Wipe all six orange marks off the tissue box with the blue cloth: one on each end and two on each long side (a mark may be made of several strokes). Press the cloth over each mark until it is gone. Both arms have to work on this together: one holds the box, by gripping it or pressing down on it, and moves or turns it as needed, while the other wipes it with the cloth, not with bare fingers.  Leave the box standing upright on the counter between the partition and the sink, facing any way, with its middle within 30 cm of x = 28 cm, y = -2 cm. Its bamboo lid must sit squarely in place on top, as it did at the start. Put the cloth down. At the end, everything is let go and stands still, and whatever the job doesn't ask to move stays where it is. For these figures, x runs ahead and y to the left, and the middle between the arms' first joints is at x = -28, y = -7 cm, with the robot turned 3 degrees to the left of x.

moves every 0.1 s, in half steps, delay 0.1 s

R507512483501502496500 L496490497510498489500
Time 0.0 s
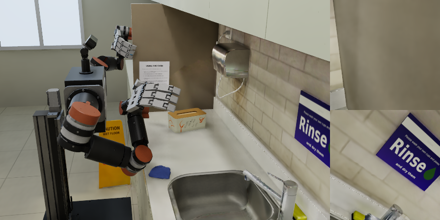C520 R509609584592537514485499599141e476678581 L446606829592536512525467409144e414633866

R513524466501504490500 L494480497518494476500
R513538449496506487492 L491470493527492468500
R511548437492506485492e442566397 L488462488534492461500
R503548438488504484496e429560393 L486462486538492461500
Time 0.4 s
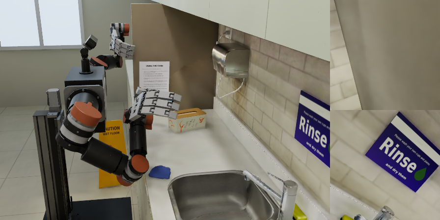C520 R511614576595528512487501599132e471684569 L445601827597514521523477406145e412629867

R498546441486504486500 L486464484540492463500
R491538450480500487500 L486466482541492466500
R486536456475496488500 L487466480545494468500e405462516
R481532463473494490493 L487468476547496470500e379460515
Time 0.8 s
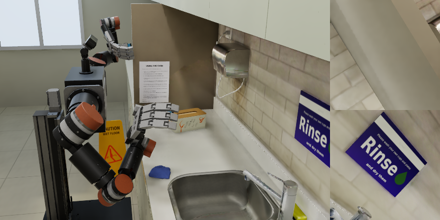C520 R509623563598516511487517598125e453691542 L442591822594474523525505403145e400619869

R478528469471492492493e412486398 L489476478546494474500
R477526476468490495500e411472404 L490478474548496477500
R477526480466488497500 L484474471548498475500e414452483
R476522486464484499493 L485476467550500479500e426450479
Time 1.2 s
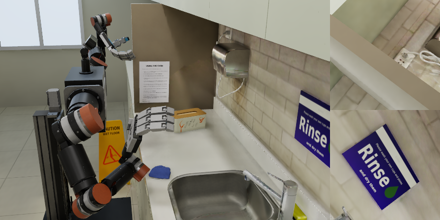C520 R504628558598512517480540589117e436684520 L439585816585449510530534411145e379609868

R477520491461484502493 L483476465551502481500
R476518497461484506493 L492482456553506483500
R476516499459484506500e439402436 L497486451552508487500
R480516501458482508494e445390448 L506494444551508493500
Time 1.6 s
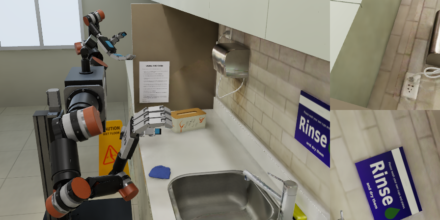C520 R498632558594521525467563571105e423664504 L437581807577439482533562429145e368597862

R481518503458482512500 L513502437553510498500e491428454
R481516507456480514500 L532516432554512504500e513422449
R483516508456480514500 L551526427553516510500
R487516508456482514492 L559536428551518511500
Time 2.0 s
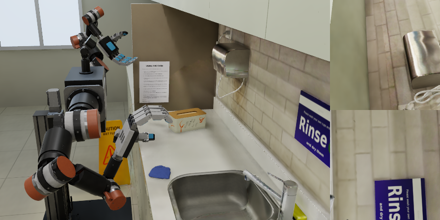C520 R494636559587539530452577542100e416637497 L443583791574454451525587457145e367581850

R488514510454482513492 L561540426549520509500
R490514513454480513496 L560540434550520505500
R492516513455480516500 L557540442550520503500
R494516515455480516494e524384542 L558542450550522501500
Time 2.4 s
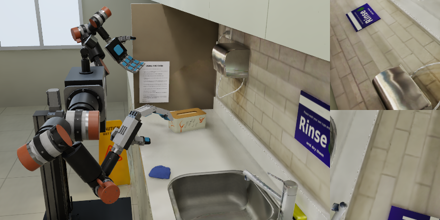C520 R492639562577558527439579507089e417611500 L456592777566481427517598490145e374568837

R495516518456480514500e525392548 L563544457550524501500
R497520520457480516496 L566546461548526501500
R499518522458478514500 L570548464546528501500e535474442
R502520525460476514500 L568550465546528501500e527476439
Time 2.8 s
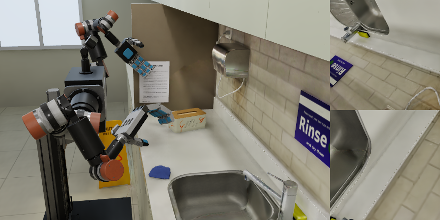C520 R491643567566573517432568472077e422591510 L471601767548512413518595523145e385561825

R504524525463476517500 L567548471547528499500
R504528527465476517493 L563550469544530500500
R504532531467476517493 L559550468544530500500
R505536533471476518495 L557550468544530500500e533490438
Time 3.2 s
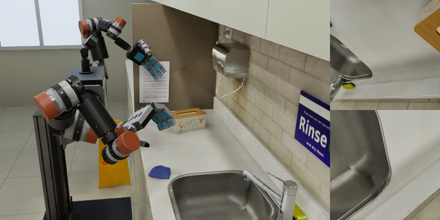C520 R492649573553585507432547444068e431580521 L484612760528543414528582550145e394558813

R505538535475476519500 L555550468544530500500e526492435
R505544537477476521494 L555548472545530498500
R505548537479476521500 L551550469544532500500
R504552539482478524496 L549550469544532500500
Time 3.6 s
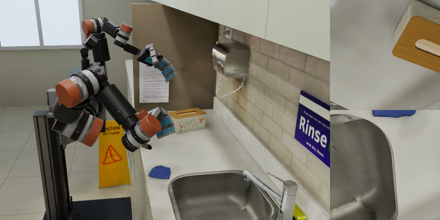C520 R493658581538592500439525425061e445576533 L496622753509571430543561567145e403558801

R504554541484480524500 L549550469544530500500e541510439
R502556543488482525500 L547552468544530500500e541514437
R502556545490482525500 L547552470546530501500
R504558545492486525493 L545552470546528501500
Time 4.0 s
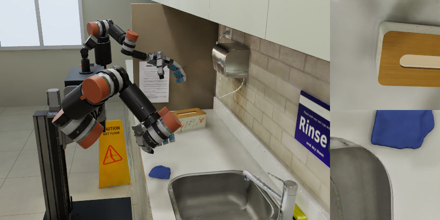C520 R493670590521598495447507415054e462580545 L506633746495591459560536572145e413561789

R503558547494488525493 L545550470546528501500
R501558547496492526495 L545552468546528501500
R501558547498494526500 L547554468544528500500e565544467
R502554543500496524494 L547558468546528501500e576552481
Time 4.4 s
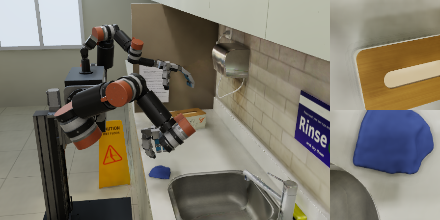C520 R494682600501600493453494412044e476590555 L517644740490599497575510565144e424568779

R504550541501500522500 L548564463544528500500
R503538533501500518500 L537552469534522501500
R500526524500500514500 L524540477524514501500
R500514512501500506500 L512520490512506500500
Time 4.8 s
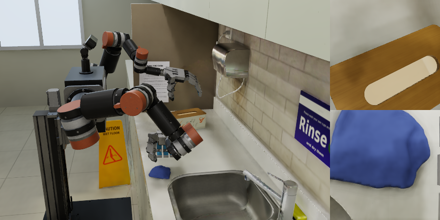C520 R494691607487599493454488412039e483599559 L525655734492596527585492552144e437578777

R502504502 L501508496
hold
hold
hold
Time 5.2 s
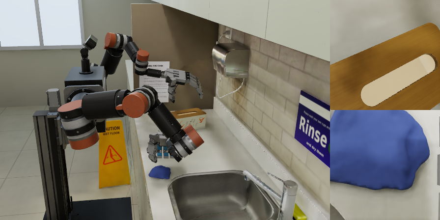C520 R495691607487599494454488412039e484601561 L525656734492596528585492552144e441582777

R498506512500500498500 L511510510506502501500
R499512522499498494500 L521520521514504500500
R497520534499496490500 L532534533520504499500
R496526544502496486500 L539542540524504500500
R496530544502496488500 L539546540526506502500
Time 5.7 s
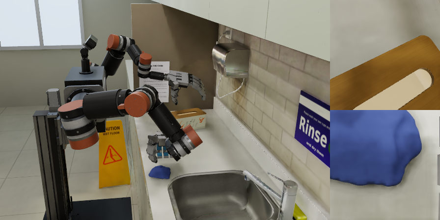C520 R494695614495600494455493411039e485602564 L532662740494590542587484547144e445587778

R496532540501496490500 L539546540528506502500
R497534524501498494500 L528548530518502501500
R497536510 L516550516508502499500
R497528506 L507538509
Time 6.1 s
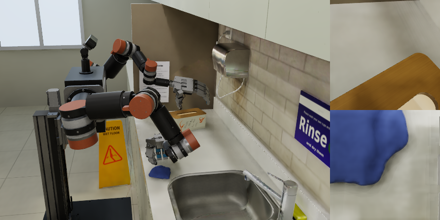C520 R494703620500600495456495410039e487606568 L538672747495583555588478541145e451596780

R498518502 L502528502e518530513
R500508500 L500514500e514522512
L498506500
hold
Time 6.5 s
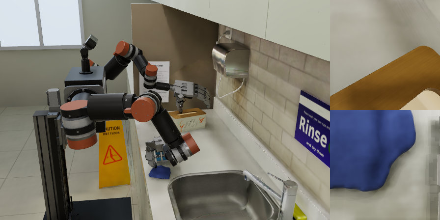C520 R494705620500600495456495410039e488609568 L538675747495583556588478541145e454600781

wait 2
R500502500 L500500500
R500506500 L500504500
R500508500 L500506500
R500508500 L500508500e509516509
R500506500 L500508500e510518512
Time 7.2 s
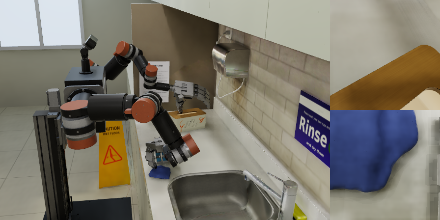C520 R494706620500600495456495410039e488609568 L538676747496583556588477541145e454601782

L500510500
L500506500
R500504500500500498487 L500506500
R500504500500500498488 L500508500
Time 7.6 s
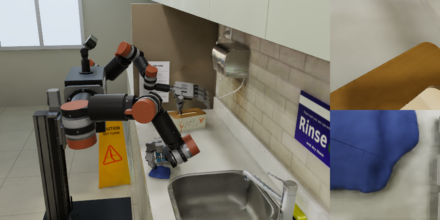C520 R494707620501600495456496410024e489610568 L538678747495583556588478541145e455603783

R500504500 L500508500
L500506500
R500504500500500500494 L500506500e507512507
R500504500500500500494 L500508500e507514507
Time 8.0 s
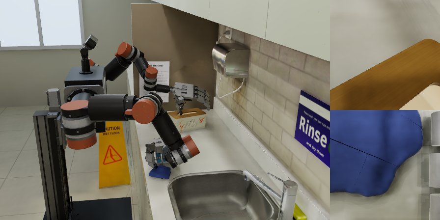C520 R494707620500600495456495410023e489610569 L538679747496583556588477541145e456604783

L500508500
hold
R500502500500500500481 L500502500
R500504500500500500481 L500504500
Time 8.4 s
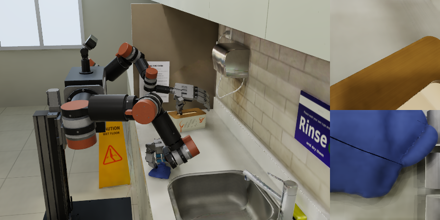C520 R494708620500600495456495410000e489611569 L538680747495583555588478541144e457605784

hold
hold
hold
L500500502
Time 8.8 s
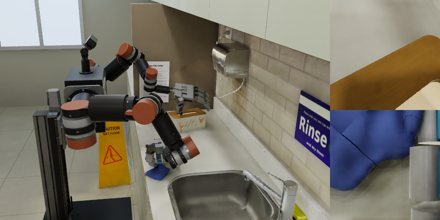C520 R494708620500600495456495410000e489611569 L538680747496583555588478541144e457606784

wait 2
L500500500
hold
L500498500
L498496500
hold
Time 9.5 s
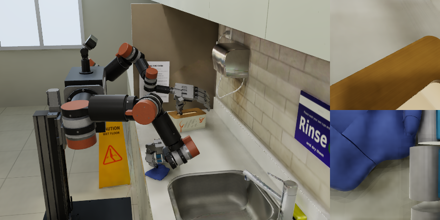C520 R494708620500600495456495410000e489611569 L538680747495583556588478541144e457606784

hold
hold
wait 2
R500484500 L500496500
R500470500 L500490500
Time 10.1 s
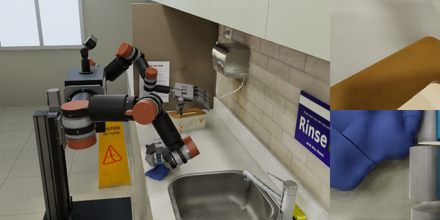C520 R494707620500600495456495410000e488609568 L538679747495583556588478541144e456605784

R500446500 L494492485500506500500
R500426500 L486498472500510500500
R515448524499512506500 L484500471500510500500
R527478548500524514500 L486500472498510500500
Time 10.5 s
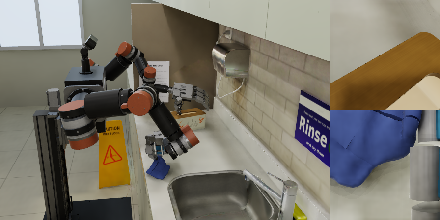C520 R495695622497600494452494412000e485601569 L536678743498583556591478536144e456604783

R534478574500536524500 L486500472498510500500
R541468593501546533500 L486500474500508502500
R543460595505548535500 L486500474498510502500
R540454589505546537500 L486500472498510500500
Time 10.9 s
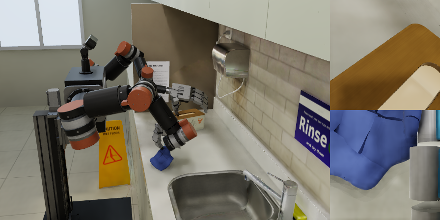C520 R504689640473596501429481432000e482596573 L533678737502584555593479529144e455603783

R538450582504546541500 L486500474498510500500
R539450578504546541500 L484502471498510502500
R536450572504544541500 L484502473498510502500e493488493
R533450565504544541500 L486502474496512501500e493486493
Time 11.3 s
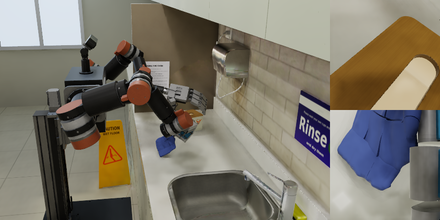C520 R512678657446582519420457459000e478589579 L530678731506585553595479523143e455602782

R530456559504542541500e478470515 L486500474498510502500
R526460554502542541500e480474513 L486500474498510502500
R521466550502540541500 L486502474496510501500
R515472547502538541500 L483502475496508501500
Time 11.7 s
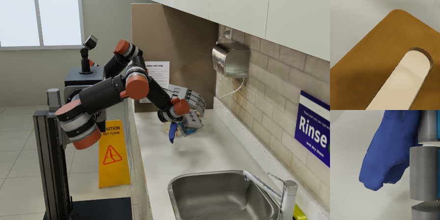C520 R518671668433564538427435481000e474584582 L527678726509586551597481516142e454600782

R514482540500536542500 L484502473496508501500
R511488538500534542500 L484502473496508501500
R509498538500534544500 L484504473495508503500
R505506535500534544500 L484504473493508503500e493490491
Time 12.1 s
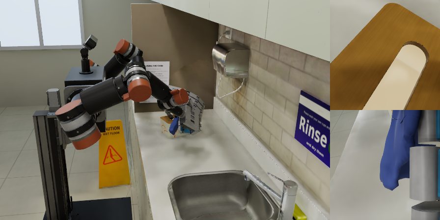C520 R521668677430538560454411502000e475584583 L525678722511587548597481512144e454600781

R500500500500500500500 L500500500500500500500
R500500500500500500500 L500500500500500500500
R503504507500514516500 L490504482494504501500
R499500506 L497502495
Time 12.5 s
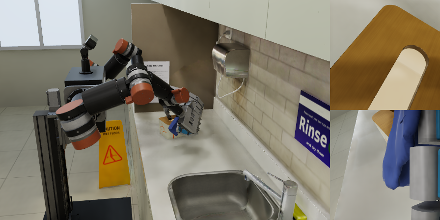C520 R522669679431531566462408504000e476585583 L523679719511588545598483510144e453599781

hold
hold
hold
hold
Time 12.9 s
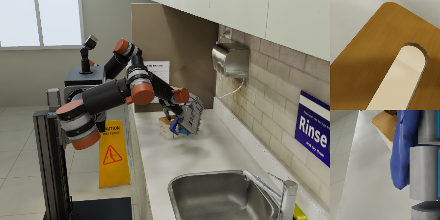C520 R522669679431531566462408504000e476586583 L523679719511588545598483510144e453599781

hold
hold
hold
hold
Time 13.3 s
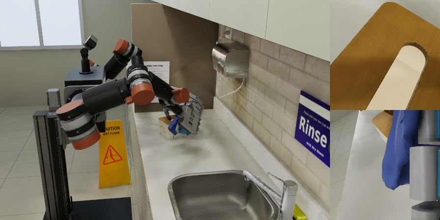C520 R522669679431531566462408504000e476586583 L523679719511588545598483510144e453599781

hold
hold
hold
hold
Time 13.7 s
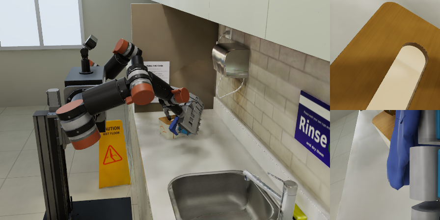C520 R522669679431531566462408504000e476586583 L523679719511588545598483510144e453599781

hold
hold
hold
hold
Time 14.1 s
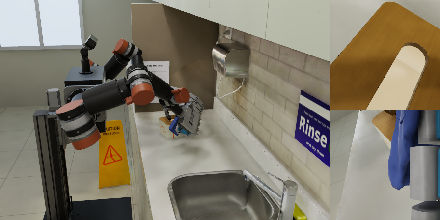C520 R522669679431531566462408504000e476586583 L523679719511588545598483510144e453599781

hold
hold
hold
hold
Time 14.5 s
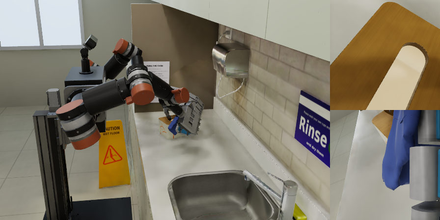C520 R522669679431531566462408504000e476586583 L523679719511588545598483510144e453599781

hold
hold
hold
hold
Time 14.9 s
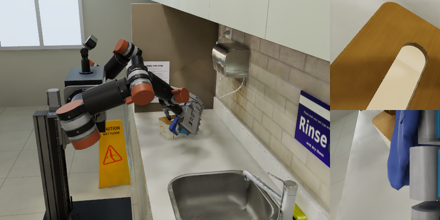C520 R522669679431531566462408504000e476586583 L523679719511588545598483510144e453599781

hold
hold
hold
hold
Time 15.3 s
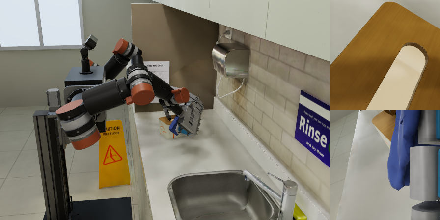C520 R522669679431531566462408504000e476586583 L523679719511588545598483510144e453599781

hold
hold
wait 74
R498510500493508505500 L495502495499502504500
R498520498487518508500 L491502491501504506500
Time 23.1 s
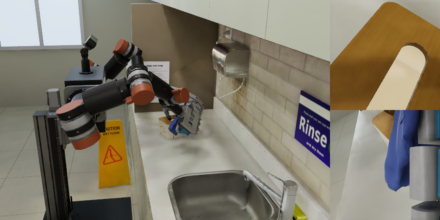C520 R522670679433531567464407507000e474585587 L522679718510589545598484509143e453598781

R496532497480528511500 L486502486501506508500
R495544495475536517500 L481504481501508510500
R492546497475536519500 L481504479501508510500
R494544497477538521500 L481504479499508510500
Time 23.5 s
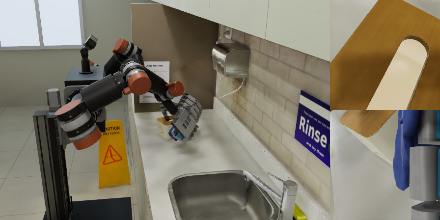C520 R521678678447536577481407530000e468584599 L519680715506589545600491504143e452597781

R494542497479536521500 L483504481499508508500
R492538499483532520500 L484502484501506508500e490486488
R492530501488524514500 L486502488501504506500e490484488
R494526501490520513500 L491502491501504504500
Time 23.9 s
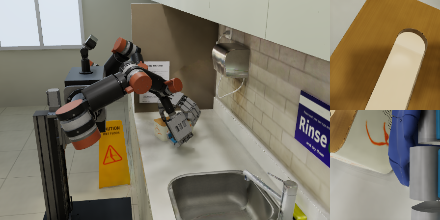C520 R520686677462540583504411545000e466588609 L515681711503589545600497499144e451596780

R498514500495510507500 L495502495
R500504500
hold
hold
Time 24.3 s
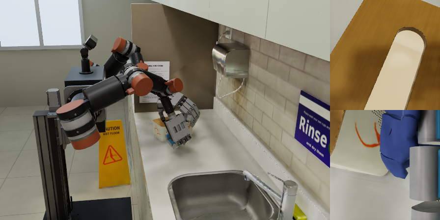C520 R520688677465541584509412546000e467591612 L515681710503589545600498498143e451595780

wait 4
R497504504502500502500 L515500510500494500500
R495506507503502507500 L529500522500488500500
R495510509504502511500 L547500537500482498500
R494514513504502513500 L560500547500476498500
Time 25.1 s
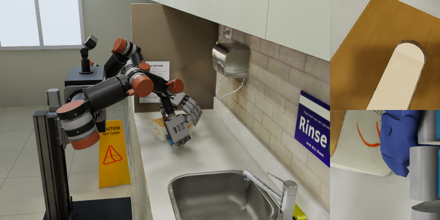C520 R519689678464538585512411545000e468592611 L519681714500589545600498505144e452596780

R494516513504502513500 L560500547502474498500
R494516513506500513500 L560502545502474498500
R494508513506500513500e526524490 L553502540498478500500
R492502513504502511500 L545502537498480500500
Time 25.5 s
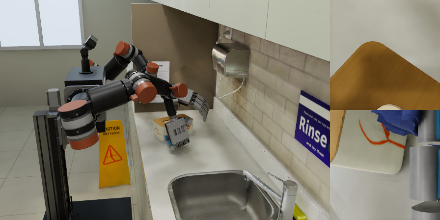C520 R518692681460531587522411541000e472597611 L533681725492589545597497525144e454602780

R487502522503502507500 L531500525498486498500
R484502528 L515502510496494497500
R476502525501512510500 L508500497497502495500
R471504520500524516500 L506498487495506493500
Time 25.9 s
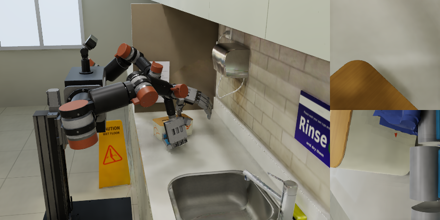C520 R514692686463527589529412539000e473600612 L538681728491590542595495530144e456605780

R468504513499530520500 L505498479497508493500
R465500505500536524500 L504500474499512496500
R465498505502540527500 L502500472498512498500
R465500505504540527500 L502500474500510500500
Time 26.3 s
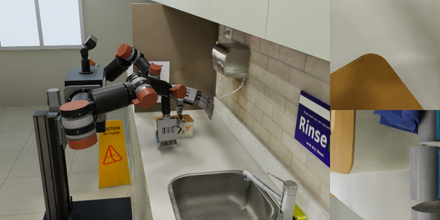C520 R507692688485522596554420526000e473602614 L539680723498591541597492523144e456606780

R466502509504540527500e516512490 L500500476500510500500
R466504509502538529500 L497500477498508500500
R465506515504536531500 L497500481500508500500
R469506516504538529500 L497500481500508500500
